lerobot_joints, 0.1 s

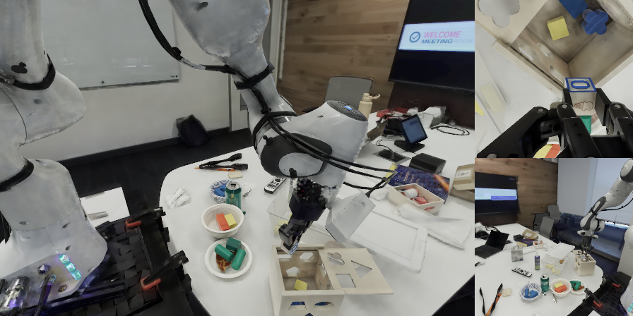R joints -52 28 23 -129 -7 147 -128, 460 -216 198, -3 16 -99, -98 -20 0, 29. Camera 133 -493 636, 46 76 -46, 85 -52 0
{"j1.pos": -52.0, "j2.pos": 27.7, "j3.pos": 22.9, "j4.pos": -128.7, "j5.pos": -6.7, "j6.pos": 147.0, "j7.pos": -127.6, "grip.pos": 33}

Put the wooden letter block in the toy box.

{"j1.pos": -52.3, "j2.pos": 28.5, "j3.pos": 22.7, "j4.pos": -126.3, "j5.pos": -7.7, "j6.pos": 144.0, "j7.pos": -129.3, "grip.pos": 0}
